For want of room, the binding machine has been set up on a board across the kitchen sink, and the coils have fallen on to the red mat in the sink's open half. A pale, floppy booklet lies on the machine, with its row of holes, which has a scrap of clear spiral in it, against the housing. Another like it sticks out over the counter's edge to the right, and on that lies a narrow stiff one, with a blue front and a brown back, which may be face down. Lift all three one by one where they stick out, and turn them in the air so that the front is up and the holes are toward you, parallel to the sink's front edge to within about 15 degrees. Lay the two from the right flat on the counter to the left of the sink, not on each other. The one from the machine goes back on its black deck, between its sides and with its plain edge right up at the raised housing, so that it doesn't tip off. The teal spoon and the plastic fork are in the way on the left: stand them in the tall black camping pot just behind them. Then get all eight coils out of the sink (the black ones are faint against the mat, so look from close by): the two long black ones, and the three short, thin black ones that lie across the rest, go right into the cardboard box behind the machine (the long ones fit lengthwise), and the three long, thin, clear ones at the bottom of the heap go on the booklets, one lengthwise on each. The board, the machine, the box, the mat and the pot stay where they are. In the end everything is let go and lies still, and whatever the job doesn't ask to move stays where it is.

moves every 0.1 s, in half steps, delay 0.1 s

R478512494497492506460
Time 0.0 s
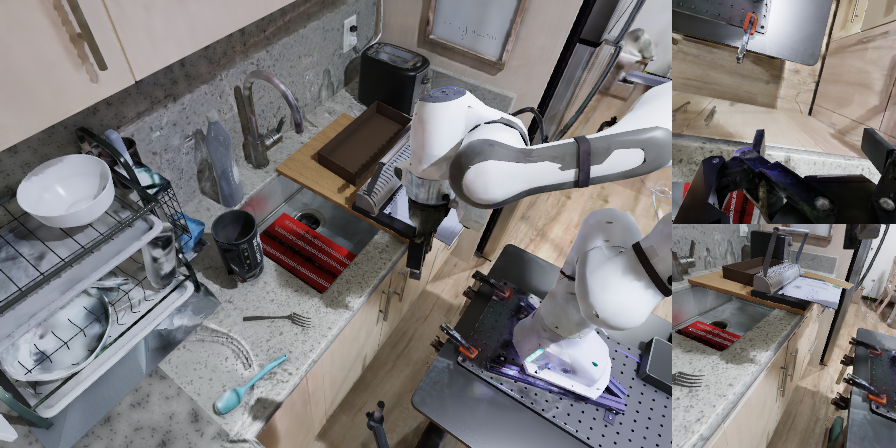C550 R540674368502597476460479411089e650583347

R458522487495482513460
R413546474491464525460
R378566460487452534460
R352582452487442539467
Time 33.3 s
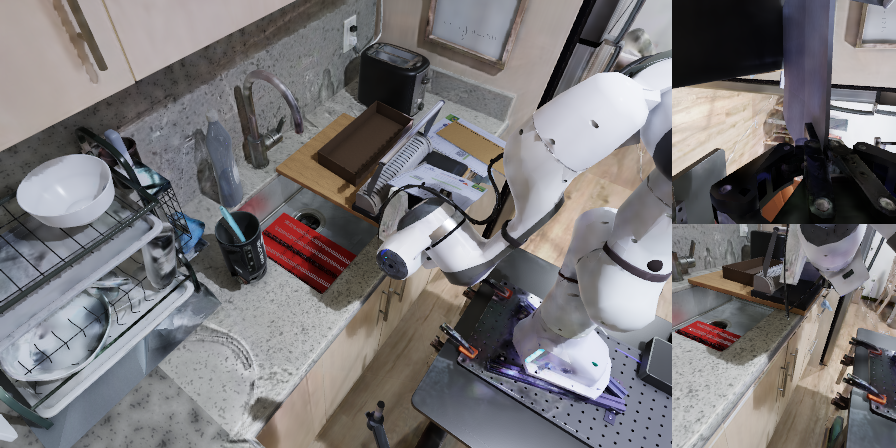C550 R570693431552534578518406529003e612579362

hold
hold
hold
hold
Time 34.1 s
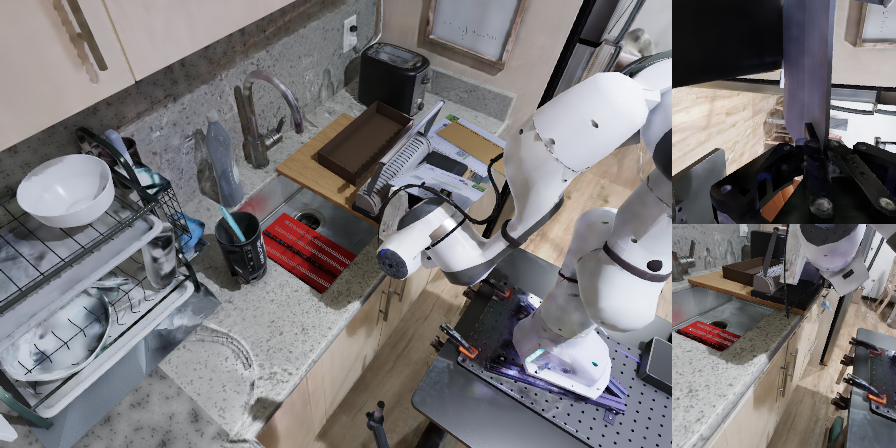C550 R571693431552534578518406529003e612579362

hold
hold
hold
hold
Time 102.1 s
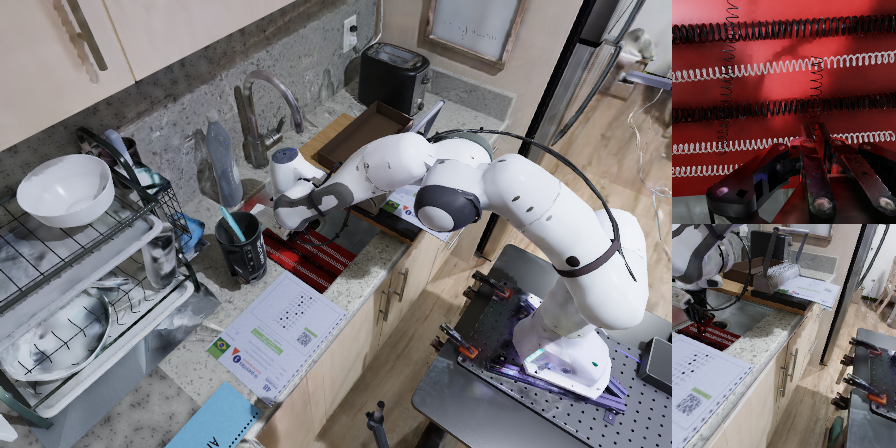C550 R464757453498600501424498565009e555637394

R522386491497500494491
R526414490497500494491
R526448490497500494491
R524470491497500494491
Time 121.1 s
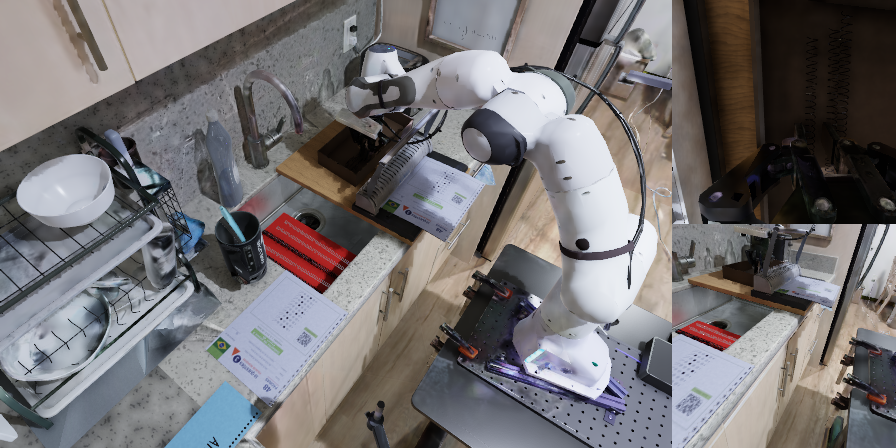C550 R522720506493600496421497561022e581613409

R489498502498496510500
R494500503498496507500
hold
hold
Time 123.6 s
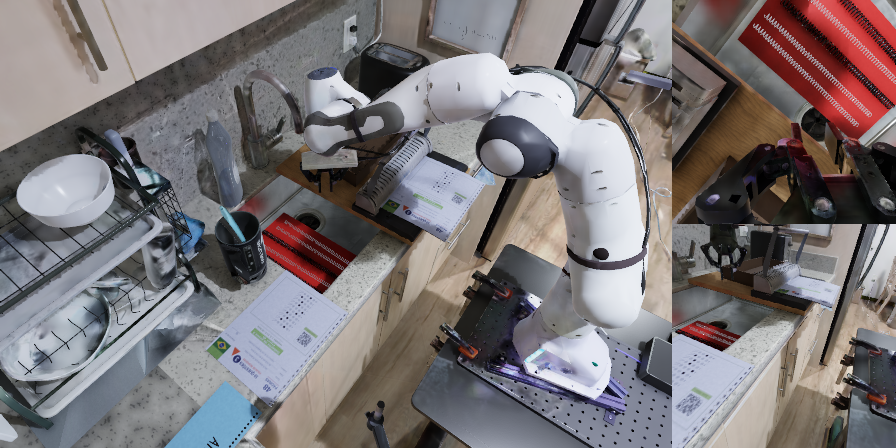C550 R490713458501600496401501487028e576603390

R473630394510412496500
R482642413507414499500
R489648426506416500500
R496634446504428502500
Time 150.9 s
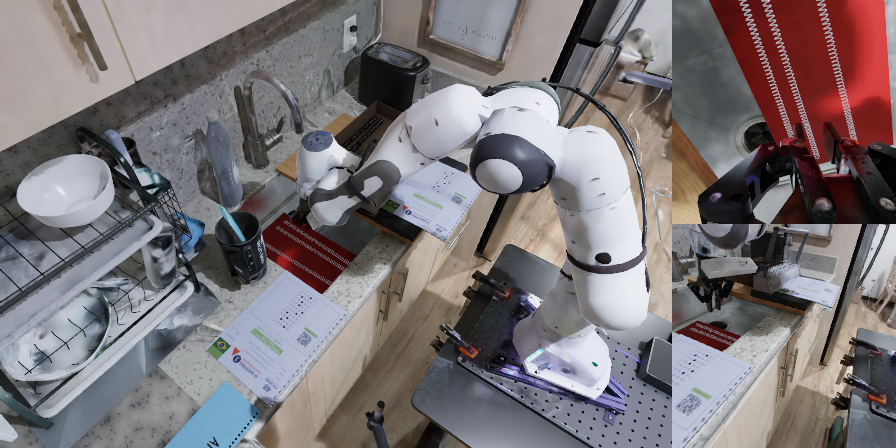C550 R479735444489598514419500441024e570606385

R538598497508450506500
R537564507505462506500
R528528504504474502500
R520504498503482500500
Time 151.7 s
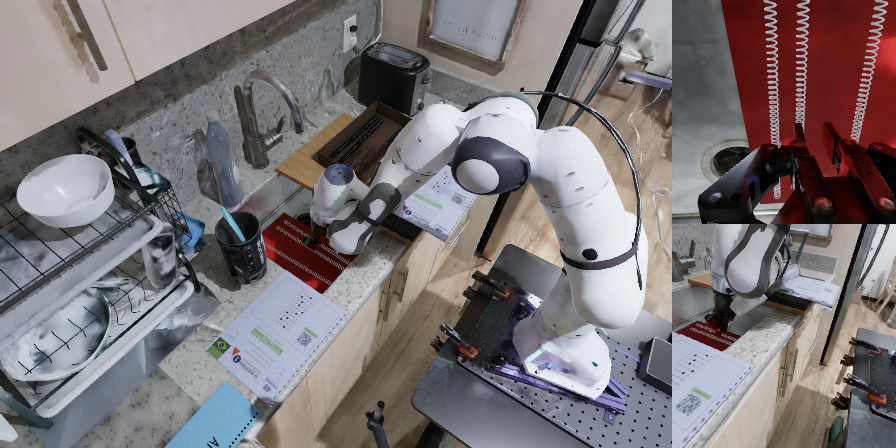C550 R482754443480597514437499422024e567613392

R519488494503492497500
R517488495
R514490498
R510492502
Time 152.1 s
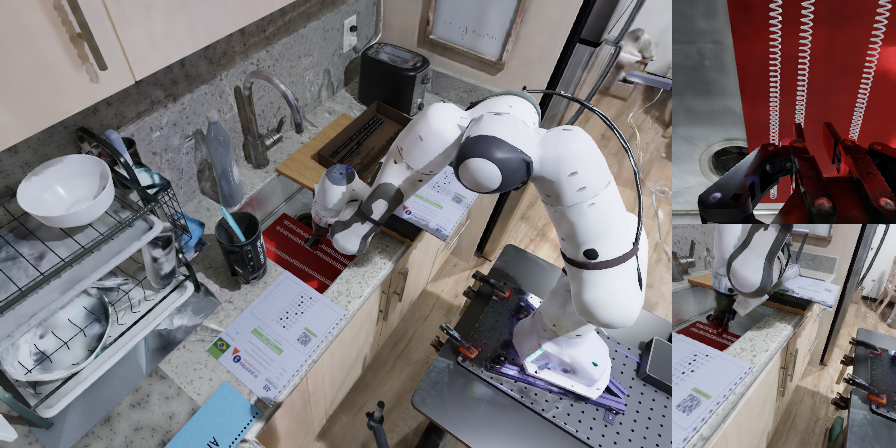C550 R484753442481597514440500420024e568612392

R506496503
R501500504
R500504503
R499504501
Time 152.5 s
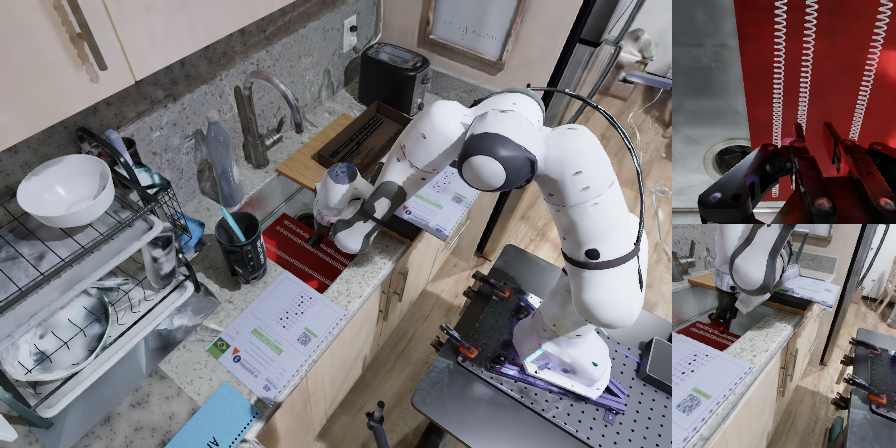C550 R485752442481597515440500420024e569611391

R497504500
R496504501
R494504500
R496504501
R496504501
R496504501
R496504501
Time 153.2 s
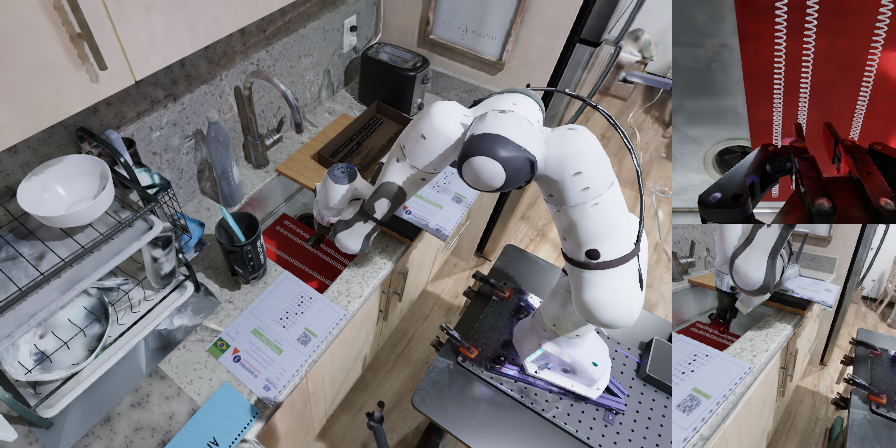C550 R485752442481597515440501420024e568611391

R497504503
R497522503501500499500
R497538503503500497500
R494554503507500496500
R493562504507498496500
R490558504506500497500
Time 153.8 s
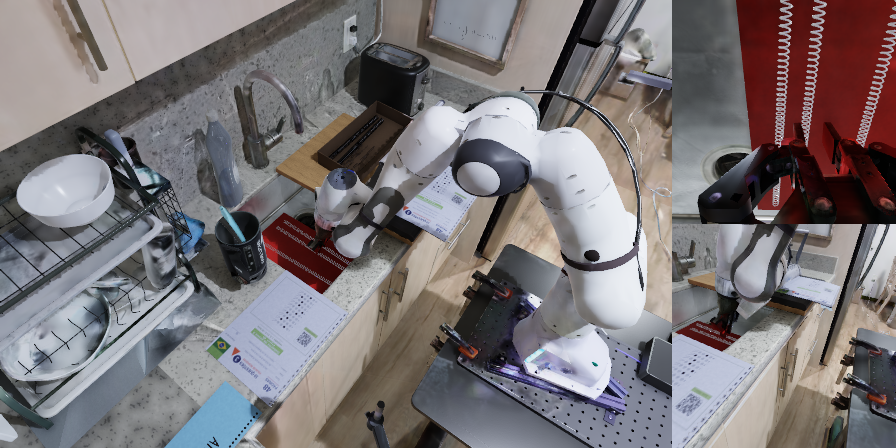C550 R486756442483597516441503419024e566613391

R488552505
R488536508
R490526510
R491518508
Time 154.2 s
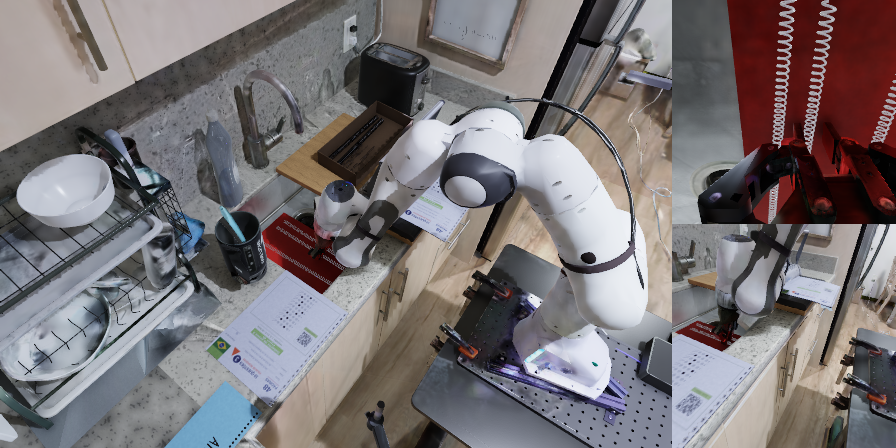C550 R486764442484597518443505418024e562618390

R493514507
R491510505
R493508504
R494508503500504500477
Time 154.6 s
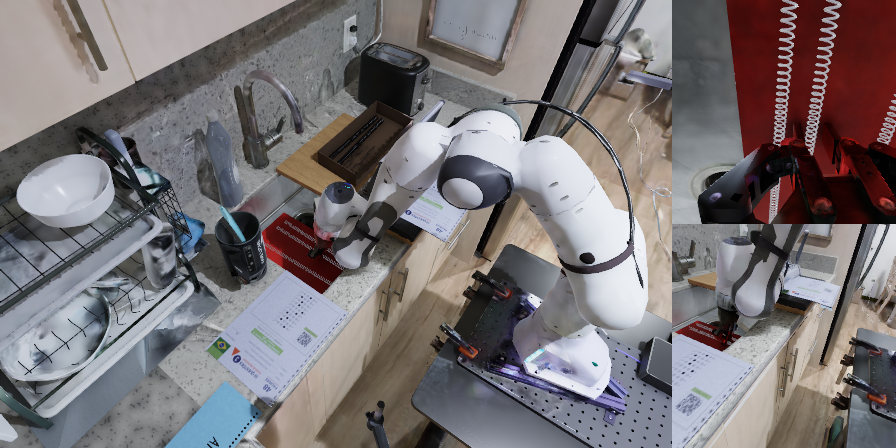C550 R485765442484597518443506418024e562620390

R494508503500504500477
R494508503500504500479
R497508503500504500489
R500508503500504500491
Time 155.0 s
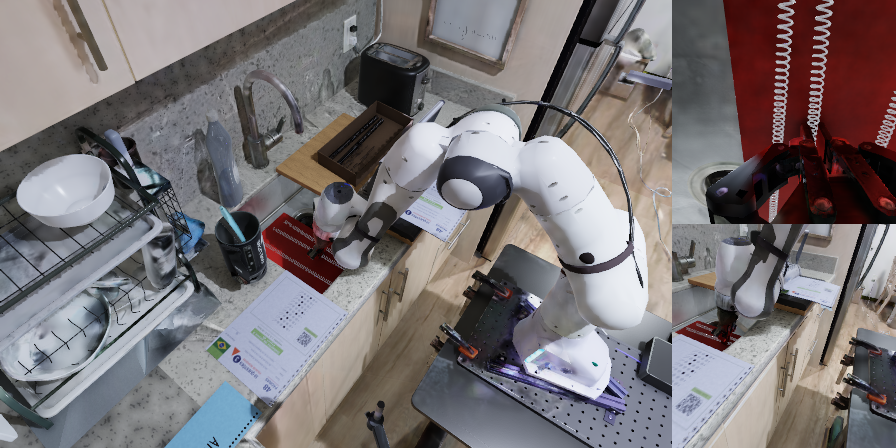C550 R485765442483597518442505419010e561620390

R501508501500502500491
R500488500499500499491
R500468497
R499430496
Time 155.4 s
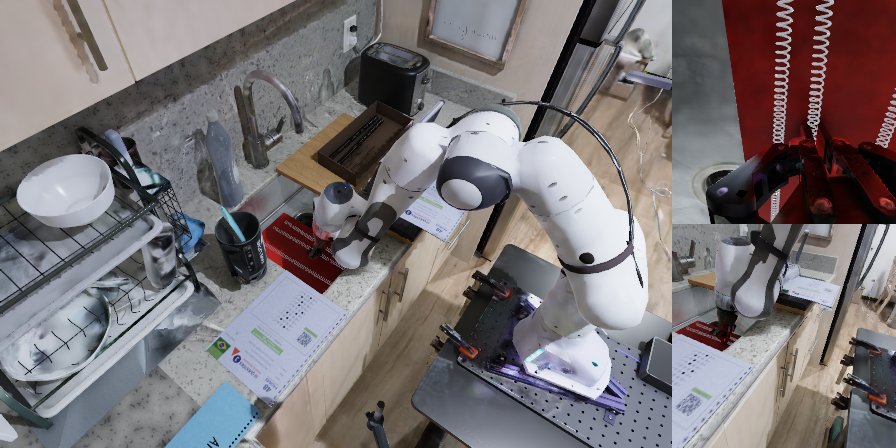C550 R485765443483597519441505419010e562620390

R499392493
R503368489
R510358485
R521380481
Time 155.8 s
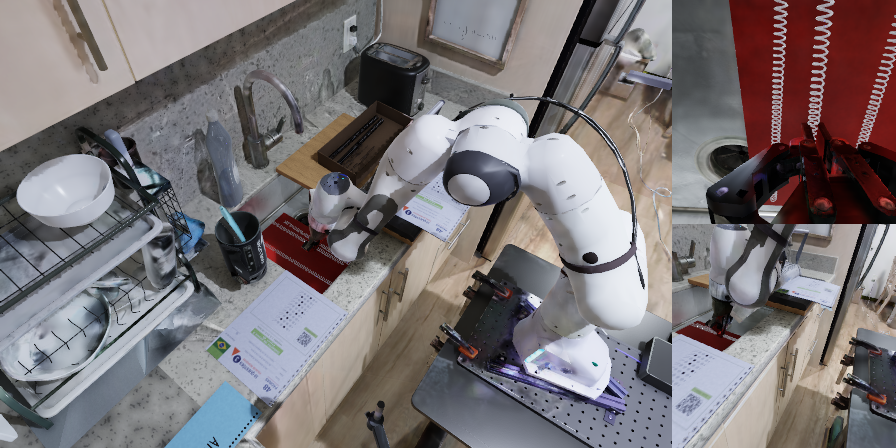C550 R481755444482596519441505419009e564615389

R529406478
R532440479
R532464479
R529476481
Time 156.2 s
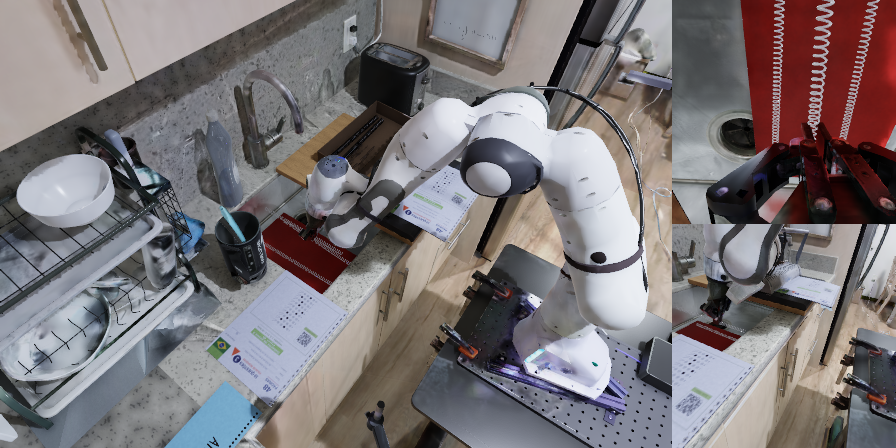C550 R480744444482596519441505420009e568608387

R528480483
R525478483
R523476484
R519476485
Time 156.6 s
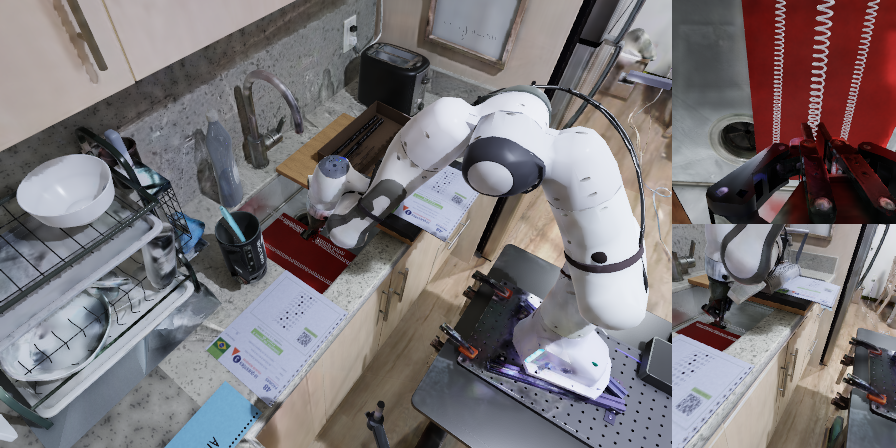C550 R482744443483597519441505420009e569607386

R515480489
R510488493
R504496499
hold
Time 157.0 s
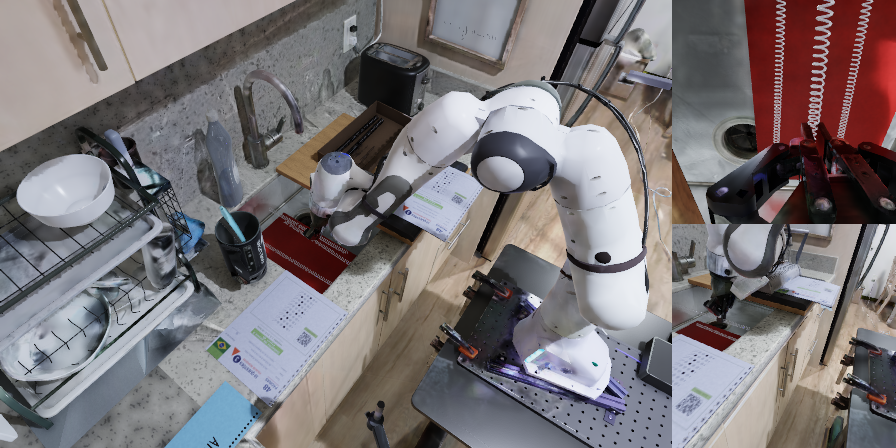C550 R484740441484597518441505420009e571604385

R497506503
R496506504
R496506504
R496506504
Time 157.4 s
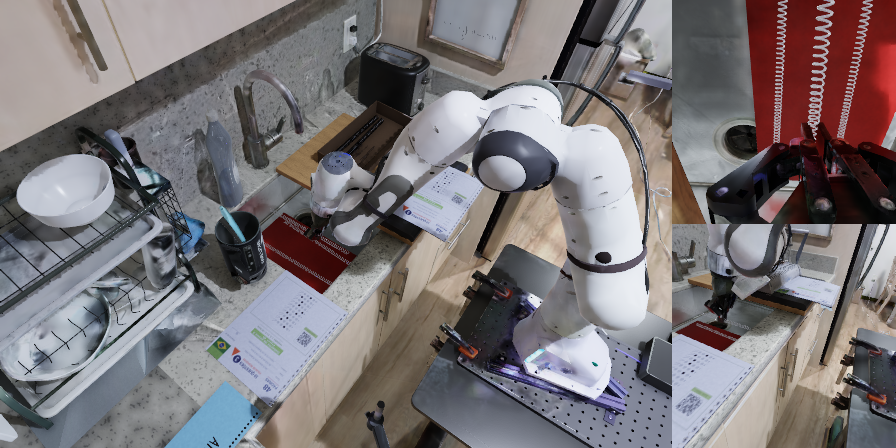C550 R485740441484597518441505419009e572604385

R496506504
R494506503
R494506503
R494504503
R493504504
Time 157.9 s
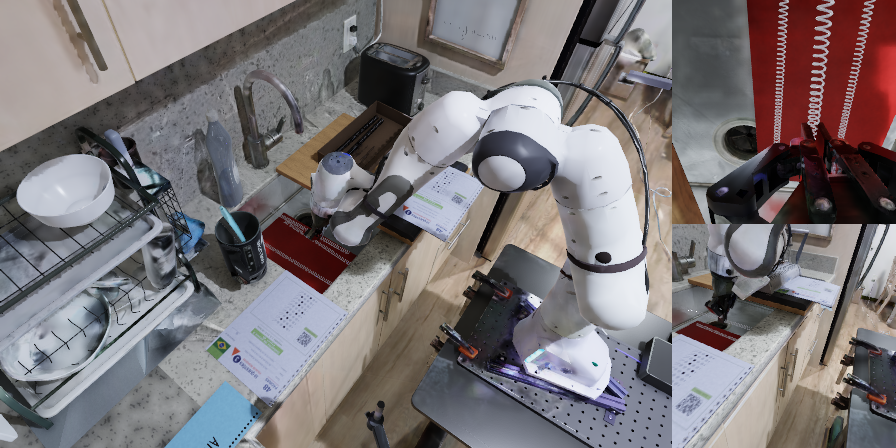C550 R485741441484597518442506419009e572604385

R493502504
R493500504
R494500503
R496500501
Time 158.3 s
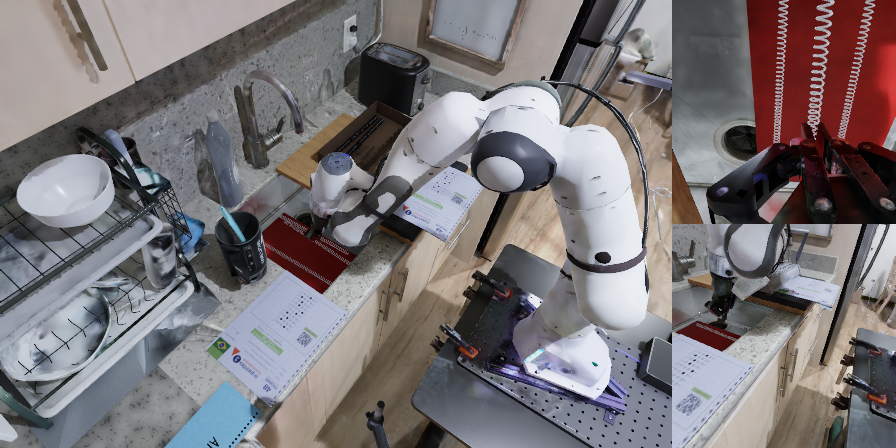C550 R484741441484597518442506419009e571605385

hold
hold
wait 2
R507478499504502496492
R516456496509502492492
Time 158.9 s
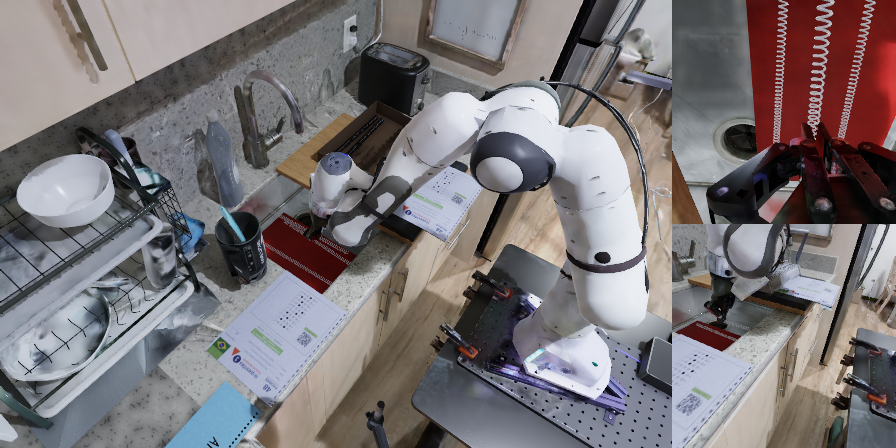C550 R484741442484597518442506419009e571604385

R536410489516500479492
R555370474521498470492
R575340449520492465492
R593328430517488462492
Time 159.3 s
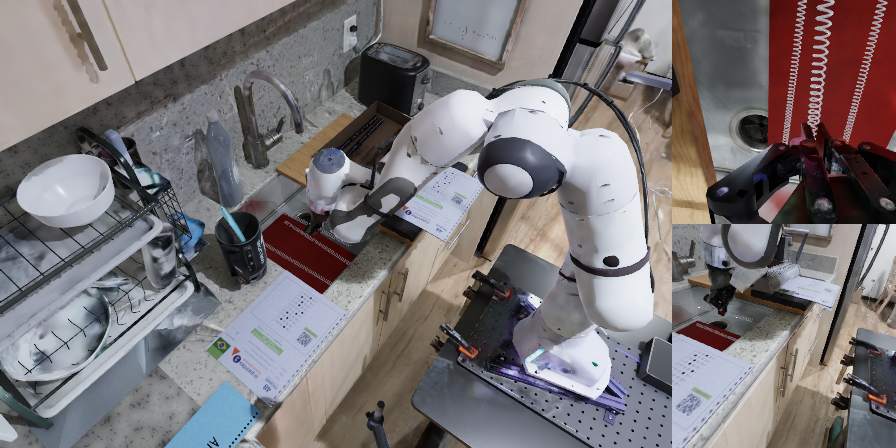C550 R486732442492596526446518418009e574600379

R608344402506476462492
R617362385497468462492
R608390361486456464492
R598410344479448465492
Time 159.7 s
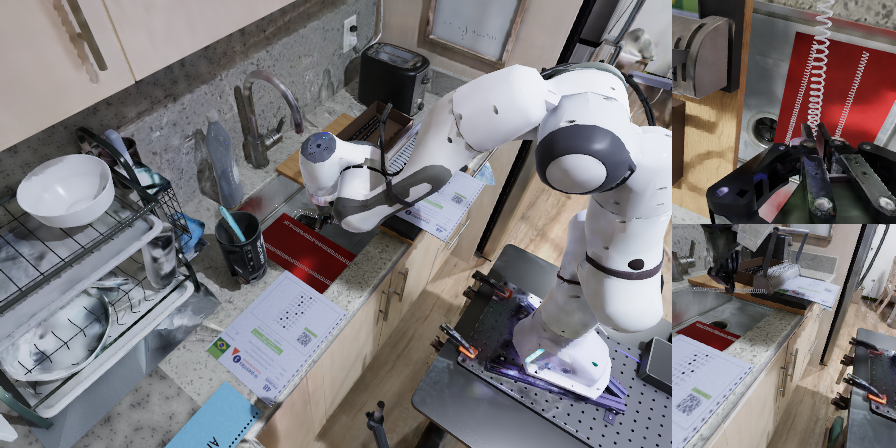C550 R495709430507595529461530413009e587589370

R573436326471442472492
R552456312464440476492
R527476309461442482492
R510490311461444484492
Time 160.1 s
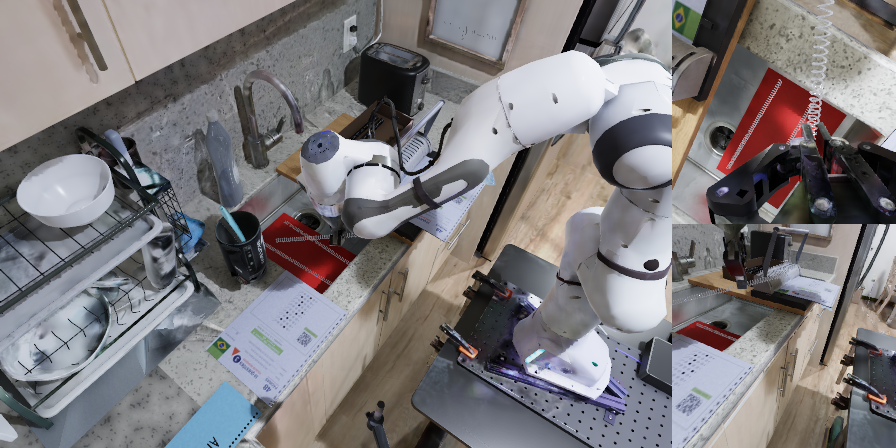C550 R502700405513597520492521403009e598583365

R487502318462446489492
R470508323462448492492
R448512333466452496492
R431518340470456497492
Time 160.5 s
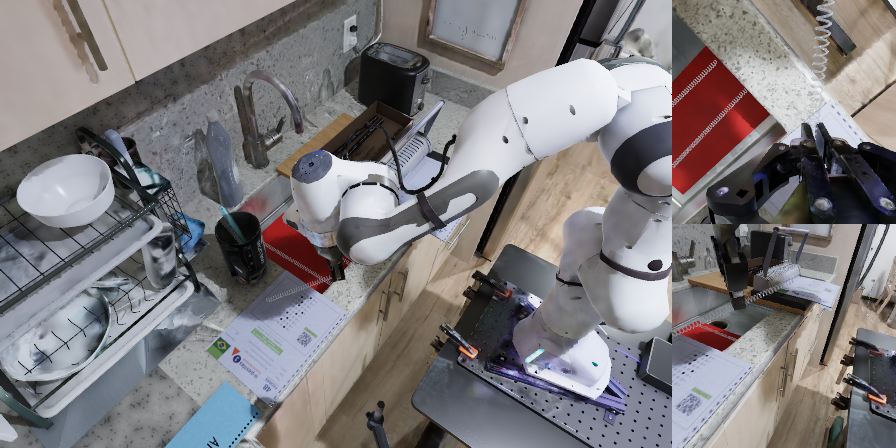C550 R498700378513599505521502402009e598583362

R415524347473458500492
R402528351474460502492
R391530356476462506492
R381532360478464509492
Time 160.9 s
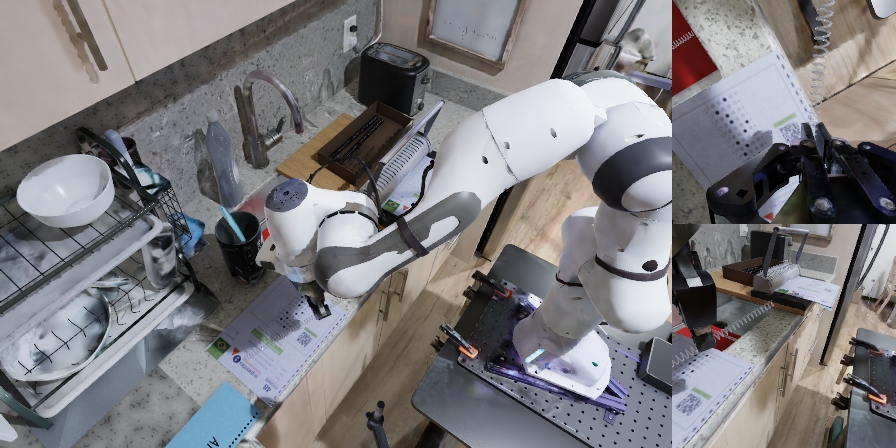C550 R487702354511599495542491410009e589587359

R372532365480466513492
R365532366481466515492
R359530369484468518492
R355528370485468519492
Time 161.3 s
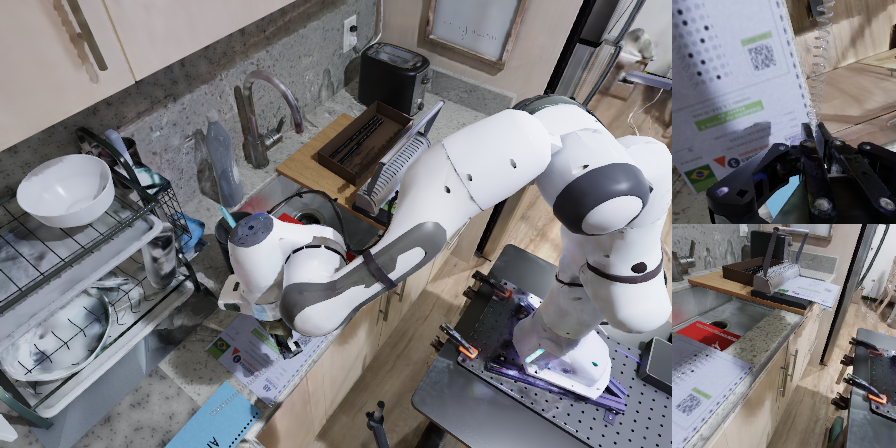C550 R469707335505599488558487420009e576595355

R350528374485468522492
R346526375486468524492
R351526387489472524492
R358526394492474524492
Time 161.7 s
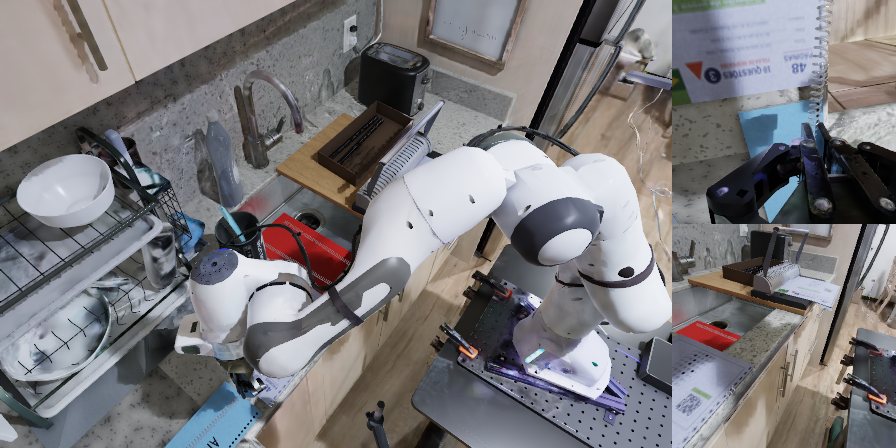C550 R450710317497598482572490431009e563607351

R387540417495482518492
R415554437498488513492
R442558461500492508492
R460552474500496506492
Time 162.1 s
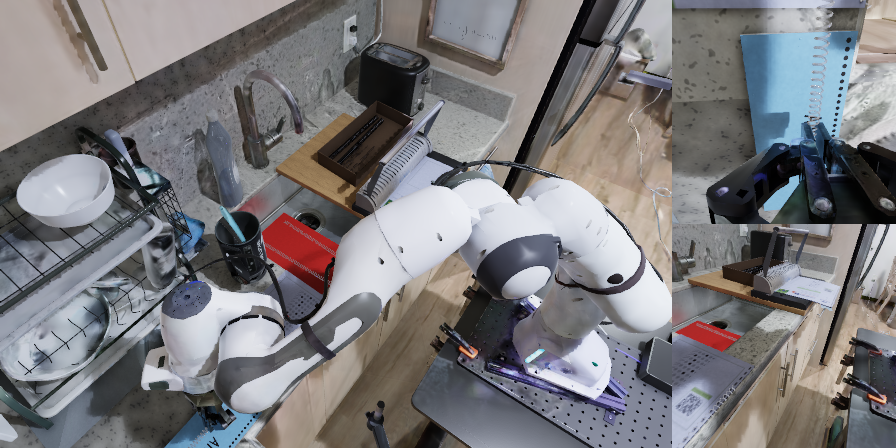C550 R436717304491597478578493438009e554621347

R472538485
R481526491
R485510492501498504515
R489500494501498504515
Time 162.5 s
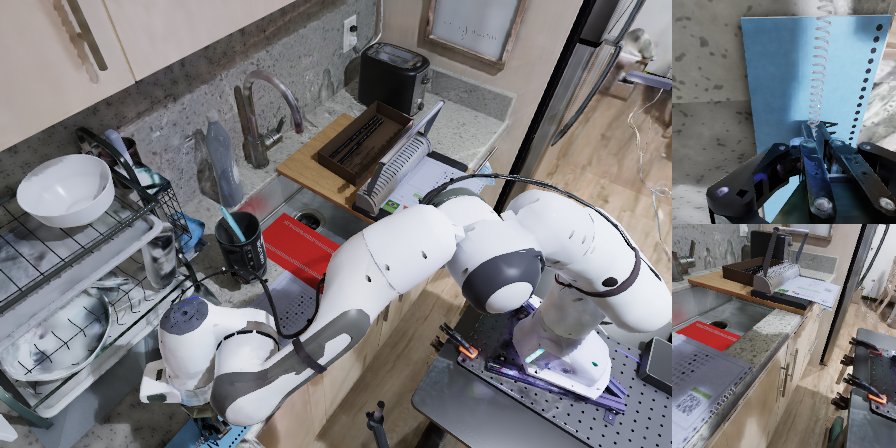C550 R433725303491597477579493439009e551627346

R490494493503498503515
R492492494503498503505
R492494494
R495496494
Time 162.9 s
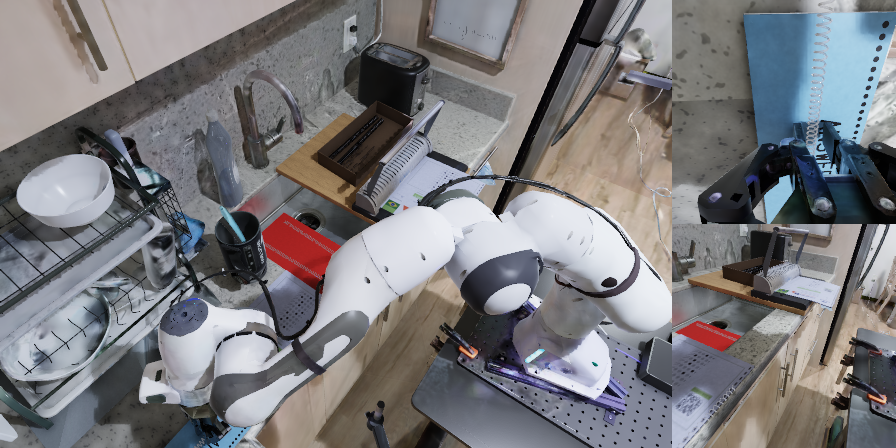C550 R432725303490597477579494439024e551628346

R496496496
R497498497
hold
hold
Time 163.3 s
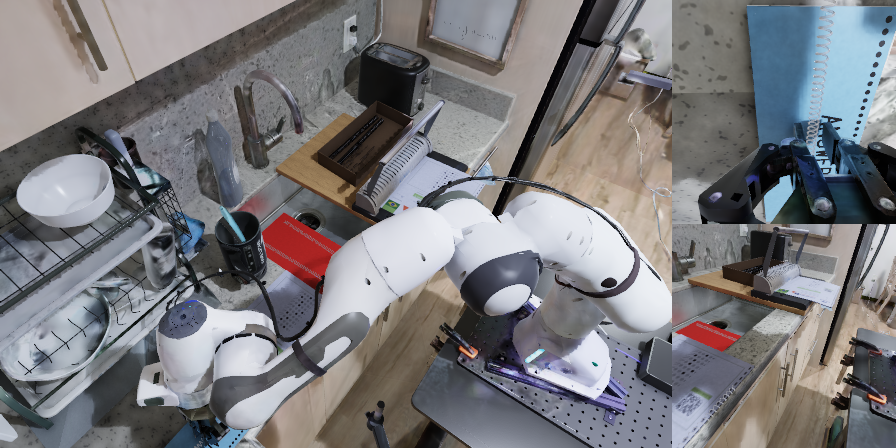C550 R432724302489597478580495440023e551629346

hold
hold
hold
hold
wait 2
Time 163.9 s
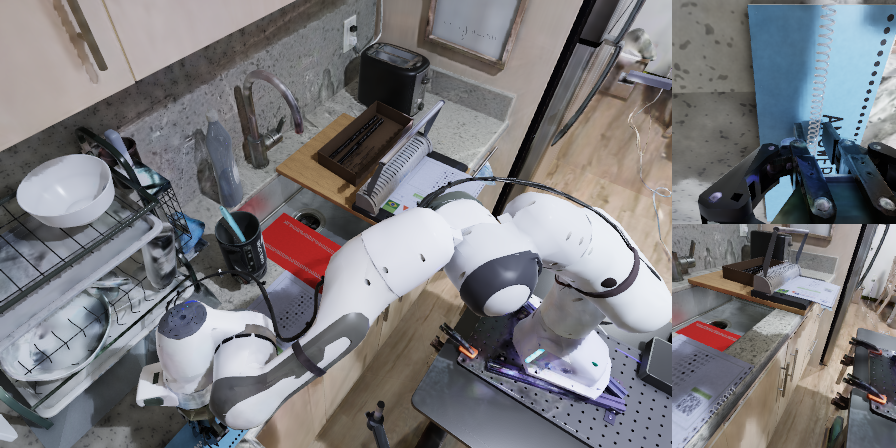C550 R431724302489597478580495440023e551629346

hold
hold
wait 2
R505476506
R508452512
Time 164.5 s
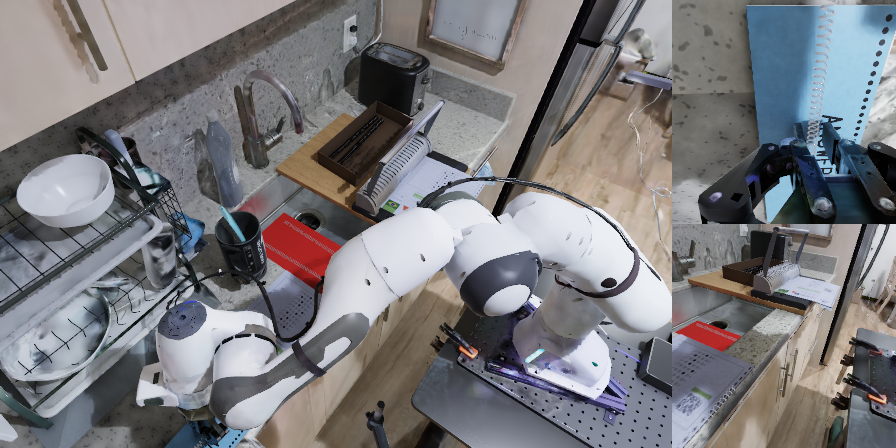C550 R431724302489597478579495439023e551628346

R521430538497506497500
R537416564495512491500
R568428611489526485500
R598446647485538481500
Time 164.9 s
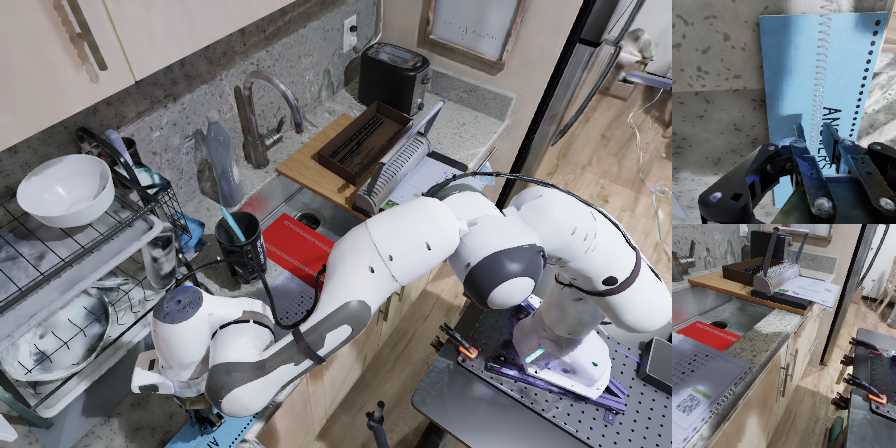C550 R431716307489597478577494436023e553624348

R620464667482546478500
R634472673485552478500
R637476673488556481500
R635478669492560486500
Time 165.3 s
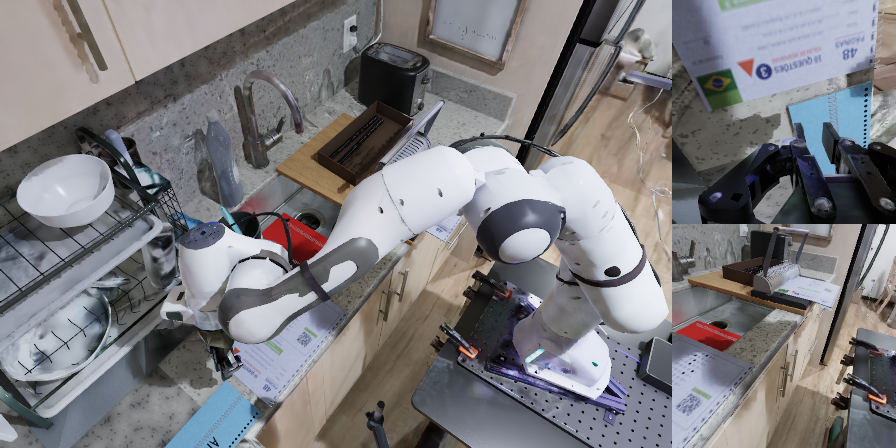C550 R442711333494597475560483422023e560611359

R631484670496564487500
R624488672500566489500
R617498673503568492500
R608504672506568492500
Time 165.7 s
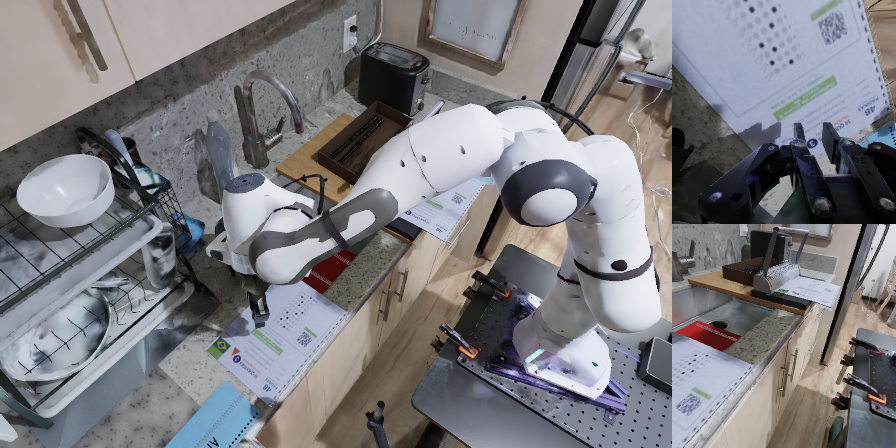C550 R456710360495597477532480408023e570600366

R600520672506568492500
R590530673509570492500
R574550671509570492500
R562566672512568492500
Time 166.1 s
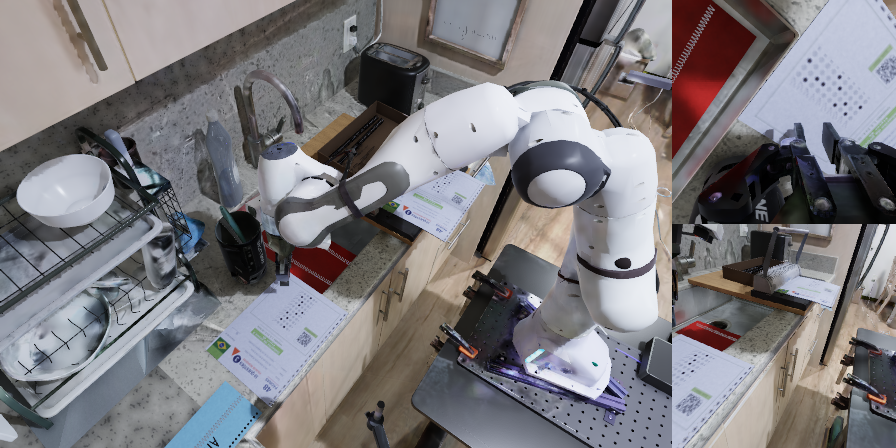C550 R468713388495599483498483401023e575596371

R542592663512564492500
R522616659512562492500
R499640643510556493500
R478654632507550496500
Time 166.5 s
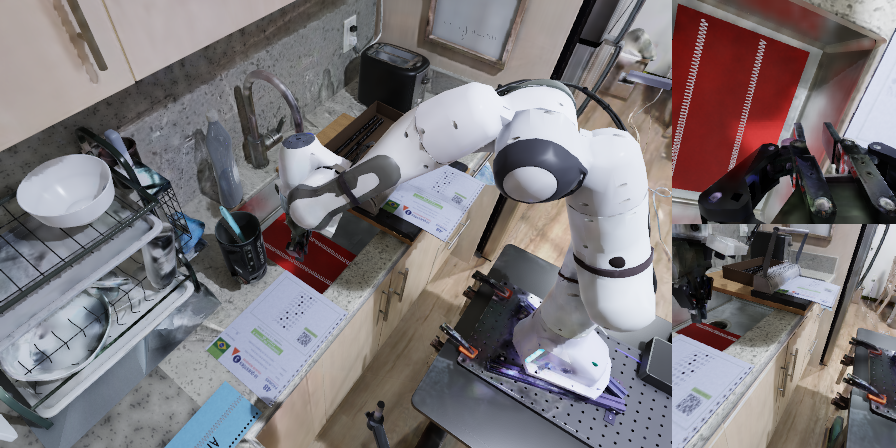C550 R476725412497599490466489407023e572601376

R462646606504540499500
R454634586503534503500
R455602561500526506500
R459574544498520507500
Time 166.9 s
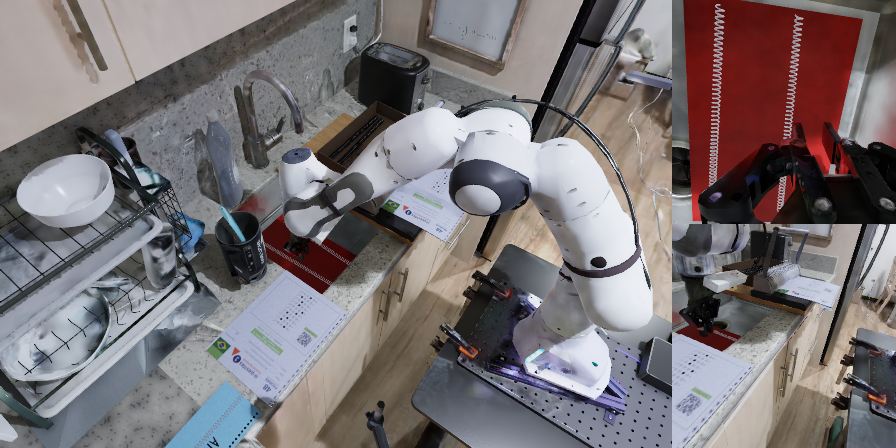C550 R473746427499600493448494415023e562614382

R469540529498514507500
R478518520498510507500
R485504516498508507500
R491500511498506507500
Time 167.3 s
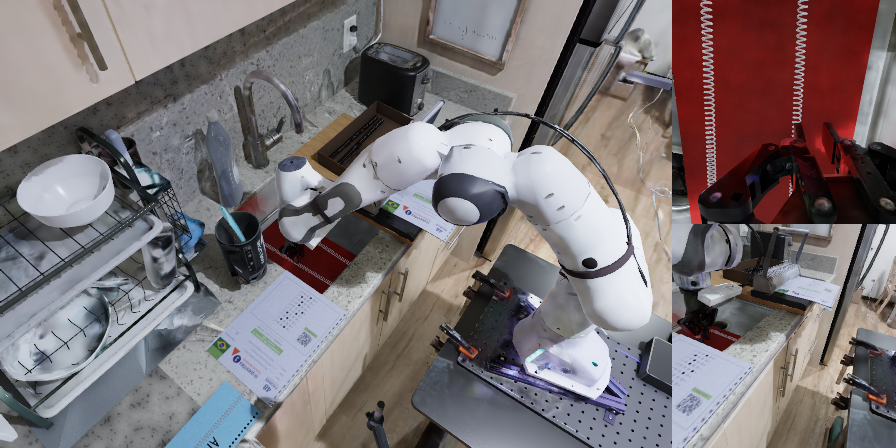C550 R470753430498600494445494417023e558622384

R495500510498506507500
R498502510497506506500
R501502510498504504500
R503502509
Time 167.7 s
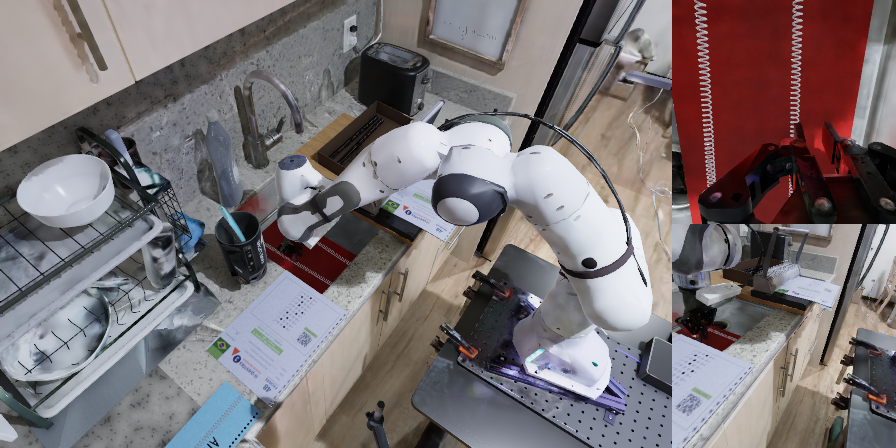C550 R469752431496600493443492418023e558622385

R501502504
hold
hold
hold
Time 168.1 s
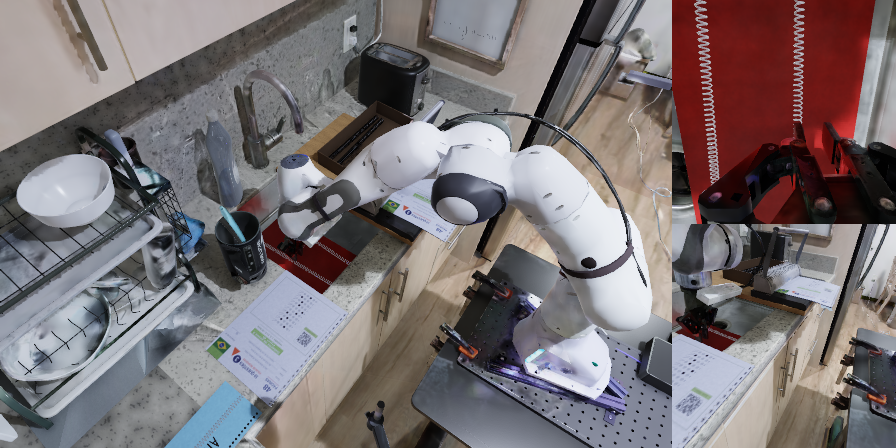C550 R469753432495600493442491419023e558623385

hold
hold
hold
R504516502
